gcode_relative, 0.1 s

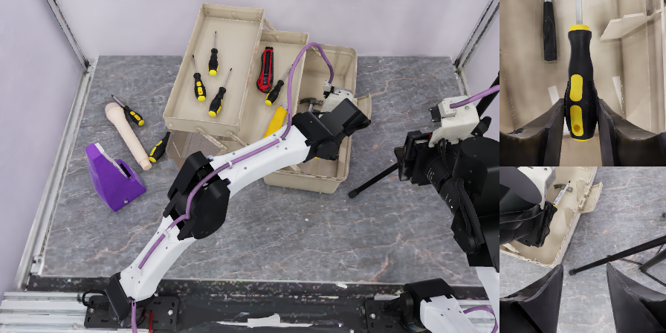R 248 -255 306, 92 17 -34, 18 -98 0, 46. L 381 -119 106, 66 -14 -74, -27 -96 -6, 29. Camera -169 17 962, 50 3 -87, 2 -100 -3

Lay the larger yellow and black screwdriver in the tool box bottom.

T1 G91 G1 X0.0 Y0.0 Z0.0 A0.0 B0.0 C0.0 S45.7
T2 G91 G1 X2.0 Y0.0 Z-5.1 A0.0 B0.0 C0.0 S0.0
